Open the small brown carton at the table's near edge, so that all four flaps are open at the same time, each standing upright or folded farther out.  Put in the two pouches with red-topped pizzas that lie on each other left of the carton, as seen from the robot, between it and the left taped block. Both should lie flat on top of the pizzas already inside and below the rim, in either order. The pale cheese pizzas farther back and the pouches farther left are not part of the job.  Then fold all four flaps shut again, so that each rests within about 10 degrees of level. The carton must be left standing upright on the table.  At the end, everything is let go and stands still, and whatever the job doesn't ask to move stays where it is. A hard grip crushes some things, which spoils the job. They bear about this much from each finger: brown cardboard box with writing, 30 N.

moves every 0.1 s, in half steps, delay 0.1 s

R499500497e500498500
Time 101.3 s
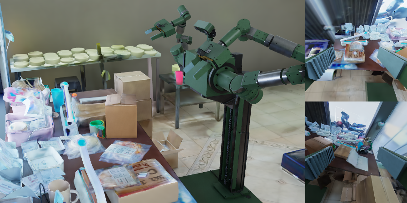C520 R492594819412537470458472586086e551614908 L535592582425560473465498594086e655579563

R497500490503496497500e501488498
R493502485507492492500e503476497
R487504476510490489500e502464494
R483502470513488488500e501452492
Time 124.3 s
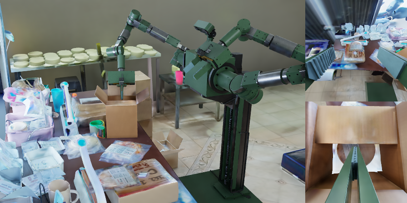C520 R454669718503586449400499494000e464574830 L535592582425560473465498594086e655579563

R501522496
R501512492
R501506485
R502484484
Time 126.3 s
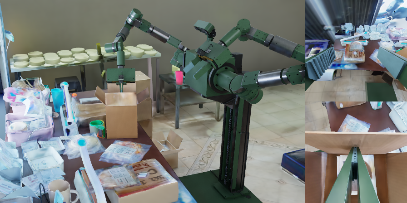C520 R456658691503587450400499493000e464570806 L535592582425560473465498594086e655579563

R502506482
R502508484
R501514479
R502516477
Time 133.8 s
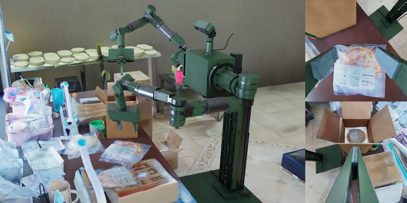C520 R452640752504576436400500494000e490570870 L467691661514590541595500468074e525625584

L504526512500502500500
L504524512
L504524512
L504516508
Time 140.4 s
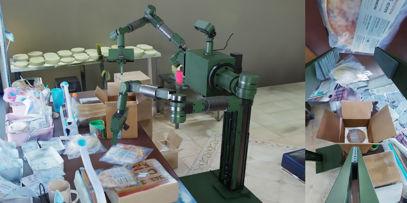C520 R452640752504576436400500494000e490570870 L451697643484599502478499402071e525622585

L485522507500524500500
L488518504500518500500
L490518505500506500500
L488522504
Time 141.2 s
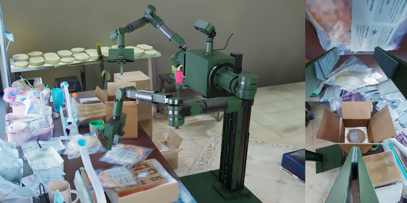C520 R452640752504576436400500494000e490570870 L446706645485599504466499406071e522627589

L500526500
L503528499
L500528500
L500524500
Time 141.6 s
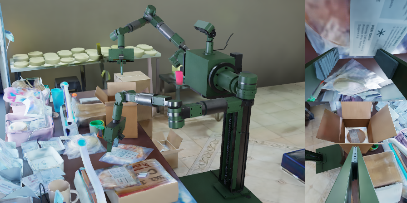C520 R452640752504576436400500494000e490570870 L446711645485599504465499406071e522630589

L512512496500500500508
L522504493500500500508
L524502487500492500500
L523500485500482500500
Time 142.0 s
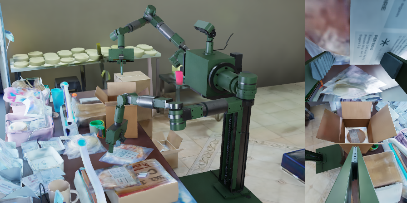C520 R452640752504576436400500494000e490570870 L448714645485599504466499406079e523631587

L520500486500482500500
L522500487500482500500
L523500485500480500500
L520500486500484500500
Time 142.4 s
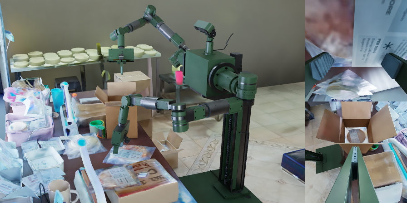C520 R452640752504576436400500494000e490570870 L453714642484599502480499402079e526631583

L522500487500484500500
L524500487500480500500
L519500488500482500500
L521500490500482500500
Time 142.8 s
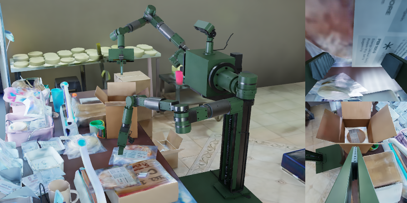C520 R452640752504576436400500494000e490570870 L458714639484599500494499400079e528631579

L526500492500480500500
L524500494500482500500
L521500495500482500500
L525500494498480499500
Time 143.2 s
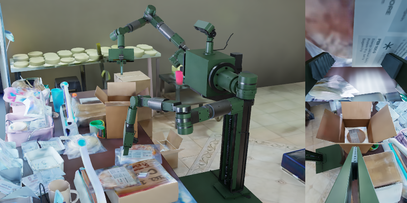C520 R452640752504576436400500494000e490570870 L463714638484599498509500400079e530631577

L523500496498484499500
L521500495500484500500
L525500494500480500500
L524500494500482500500
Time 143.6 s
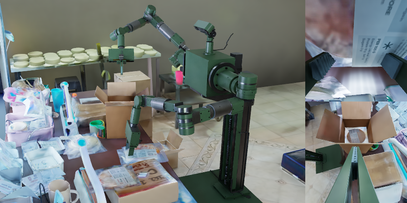C520 R452640752504576436400500494000e490570870 L468714637484599495523499403079e531631575

L522500497500482500500
L525502501500480500500
L524500504500484500500
L525500503500484500500
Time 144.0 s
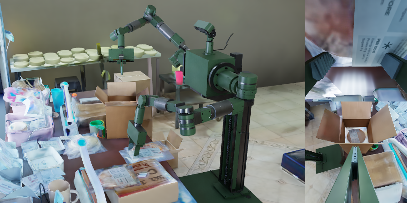C520 R452640752504576436400500494000e490570870 L473714636485599493537499407079e532631574

L526500503500480500500
L523500502500482500500
L523500502500484500500
L526500503500480500500
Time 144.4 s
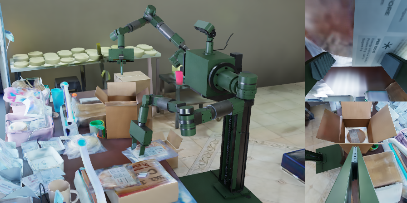C520 R452640752504576436400500494000e490570870 L479714637486599491549499413079e532631574

L524500504500482500500
L521502508500492500500
L521502514
L524500517
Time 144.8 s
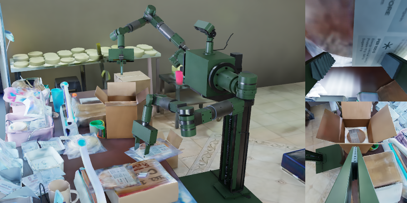C520 R452640752504576436400500494000e490570870 L484714638487599490558499418079e532631574

L521500514
L506490502
L489480494
L493452495
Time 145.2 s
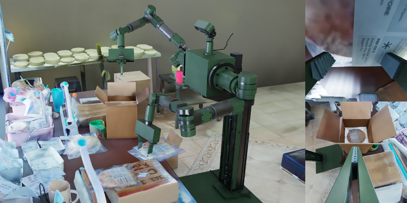C520 R452640752504576436400500494000e490570870 L487713640487599490558499418079e532631574

L498426499
L514426509500500500507
L529434521500500500507
L532436524
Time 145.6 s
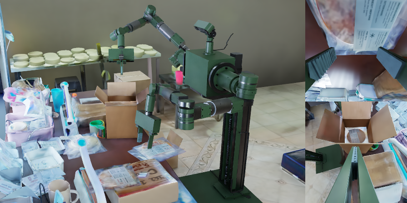C520 R452640752504576436400500494000e490570870 L489699641488599490558499419084e532623574

L532436524
L517464512
L503492503
hold
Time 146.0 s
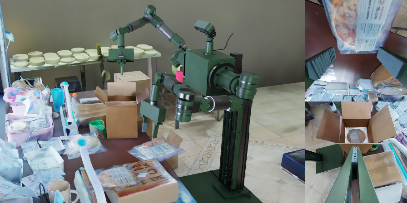C520 R452640752504576436400500494000e490570870 L494689645487599490558499418085e532616575

hold
L503502503507496511500
L506502506515492523500
L508504507519492524500
L507504509519492524500
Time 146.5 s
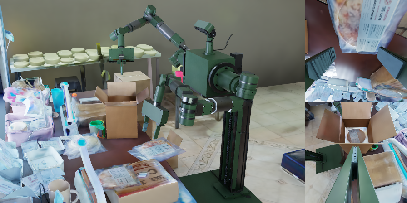C520 R452640752504576436400500494000e490570870 L495690646477597496561511421085e535619570

L508506507517490523500
L506504506517490523500
L507504509519492524500
L507504509519492524500
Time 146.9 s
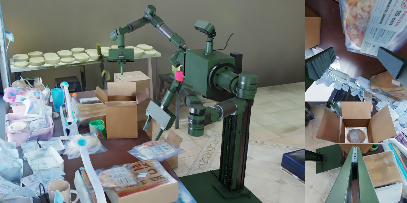C520 R452640752504576436400500494000e490570870 L496690648460591507562533429085e543628563

L510506508518490521500
L510506508517490523500
L509506510519492524500e544584484
L507504509519492524500e549590488
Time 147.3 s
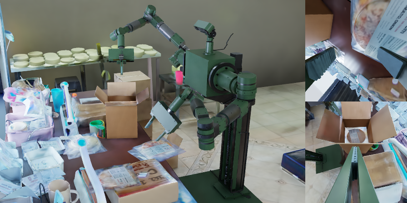C520 R452640752504576436400500494000e490570870 L497691650443580516558554439085e551641558

L520506503518490519500
L525500496516492521500
L523500496513494517500
L519500494516492521500
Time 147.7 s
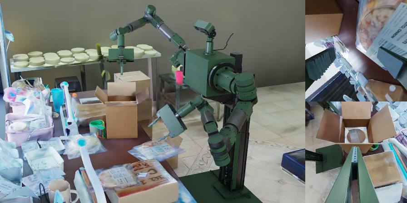C520 R452640752504576436400500494000e490570870 L501691650429567522551570451085e564658555

L516496491520490526500e604590495
L516496486520488526500e621586499
L518500485521488525500
L524504492517492519500
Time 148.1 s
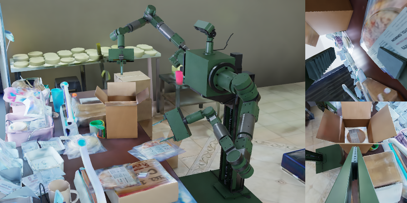C520 R452640752504576436400500494000e490570870 L504689649416548525539585466085e584673553

L529502498510494514500
L530502500509494512500
L530502500509496512500
L523502500507496509500e564520511
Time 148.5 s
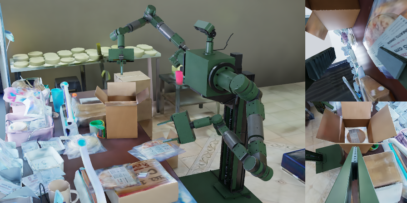C520 R452640752504576436400500494000e490570870 L510689648410536524530592476085e601680554

L522506497506496506500e562518512
L526512499508498507500
L526512499507496509500
L526512499505496508500
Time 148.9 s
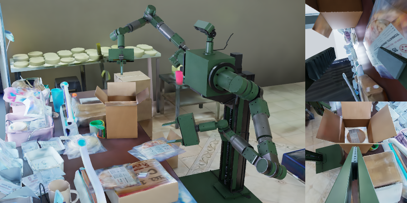C520 R452640752504576436400500494000e490570870 L515690648407528524524595482085e614682556

L527512501506498506500
L528512499505496508500
L517508500504498506500e539502510
L515510499504498506500e540498508
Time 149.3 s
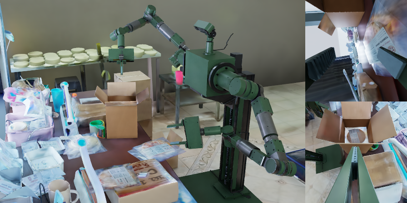C520 R452640752504576436400500494000e490570870 L520692647405521522519597487085e623682557

L523512496507496509500
L525514496507496509500
L525512496507496511500
L525514496507496511500
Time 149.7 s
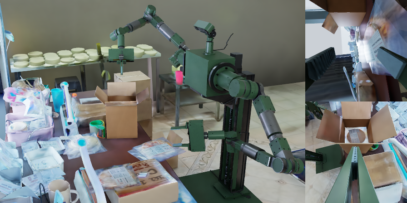C520 R452640752504576436400500494000e490570870 L524694647403513520512599494085e630682558

L515520499504498506500
L504526499
L501526498501500503500
L503528499
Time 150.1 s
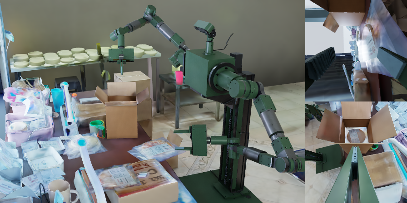C520 R452640752504576436400500494000e490570870 L526699646402509519508600497085e633681559

L502526501501498503500
L500518500
L500518500
L502524501501500503500
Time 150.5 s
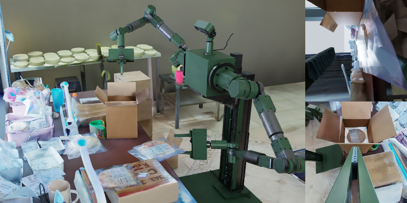C520 R452640752504576436400500494000e490570870 L527704646402507519507600498085e632683560

L502528501
L500526500
L500526500501498503500
L503518499
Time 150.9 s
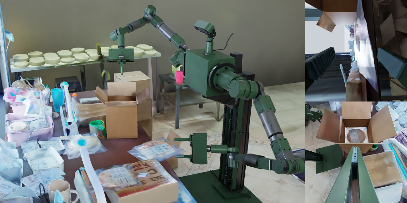C520 R452640752504576436400500494000e490570870 L527710646402506518506600498085e632684561

L489508502500500500490
L477508504500500500490
L477508504
L480506503
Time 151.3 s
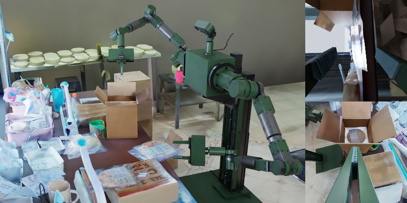C520 R452640752504576436400500494000e490570870 L525712647402505518505600499077e630687562

L480504503
L486504503
L489502502500500500486
L487500502500500500486
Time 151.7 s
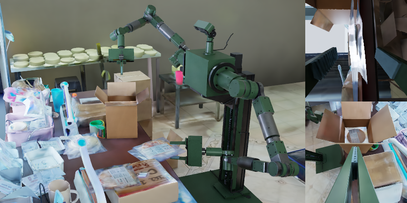C520 R452640752504576436400500494000e490570870 L521713647402505518505600499072e628689563

L484500503500500500494
L486500503
L489500502
L491500501
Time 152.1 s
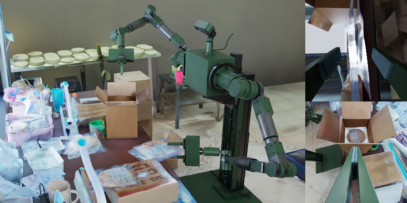C520 R452640752504576436400500494000e490570870 L518713648402505518505600499063e626690564

L491500501
L491500501
L493500502
L493500502
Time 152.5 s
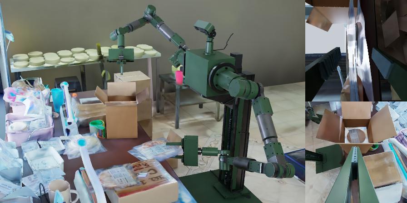C520 R452640752504576436400500494000e490570870 L516713648402505518505600499063e625691564

L493500502
L493500502
L493500502
L491500501
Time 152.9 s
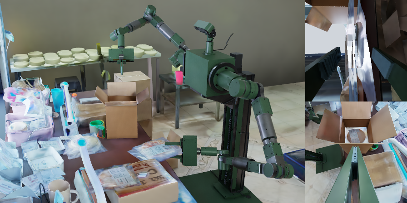C520 R452640752504576436400500494000e490570870 L515713649402505518505600499063e624691565

L491500501
L493500502
L493500502
L494500500
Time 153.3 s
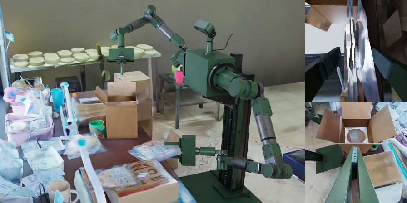C520 R452640752504576436400500494000e490570870 L513713649402505518505600499063e622692565

hold
hold
hold
hold
L499500502500500500460
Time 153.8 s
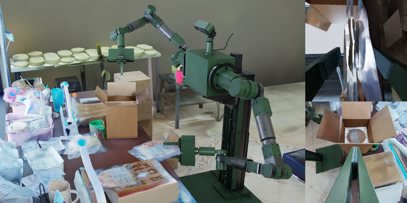C520 R452640752504576436400500494000e490570870 L512713649402505518505600499063e622692565

L499500502500500500460
L500500500500500500474
L500500500500500500488
L500500500500500500490
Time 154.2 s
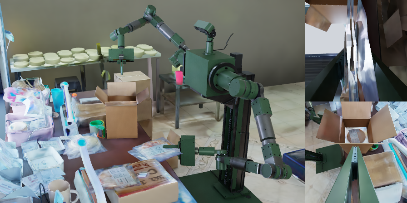C520 R452640752504576436400500494000e490570870 L512713649402505518505600499030e622692565

L500500500500500500491
L500500500500500500492
L500500500500500500492
L494478498
L487456495
L485448495
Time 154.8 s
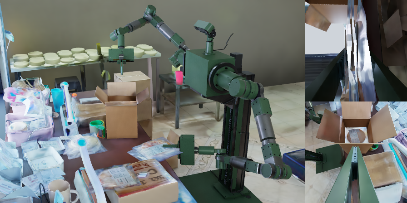C520 R452640752504576436400500494000e490570870 L511711649402506518506600499029e622692564

L484448492
L480428491499504497490
L474406490498508495490
L472398490498508493490
